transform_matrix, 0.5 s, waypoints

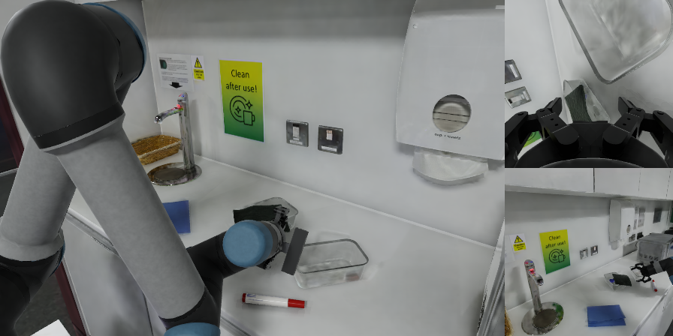R 582 -120 74, 75 37 -54, -57 -5 -82, 85. Camera 45 -556 573, 66 63 -41, 68 -73 -3
matrix: 0.332 -0.567 0.753 0.582 -0.926 -0.046 0.374 -0.120 -0.177 -0.822 -0.541 0.074; gripper: 0.085

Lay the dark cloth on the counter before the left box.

matrix: 0.368 -0.482 0.795 0.577 -0.901 0.027 0.433 -0.097 -0.230 -0.876 -0.424 0.082
